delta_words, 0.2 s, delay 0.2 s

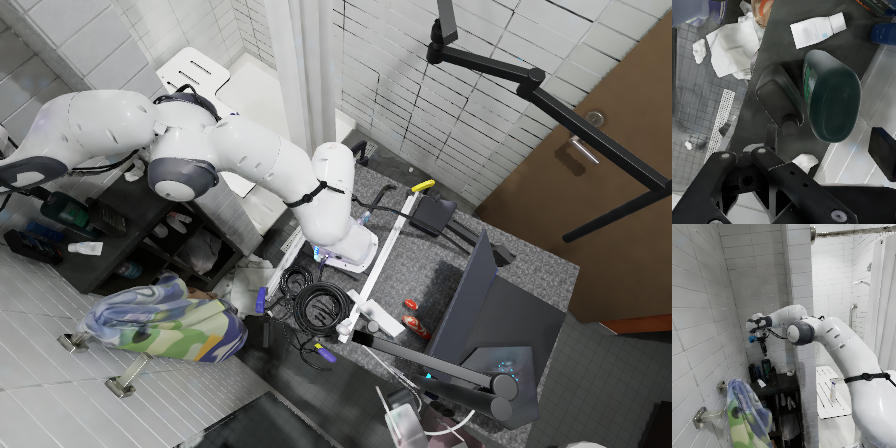R -762 857 378, 3 100 2, -95 2 32, 72. Camera 1267, 0 94 33, 100 0 0

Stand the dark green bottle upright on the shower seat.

R left 27 down 7 away 7 tipnear 1 cw 4 tipleft 2
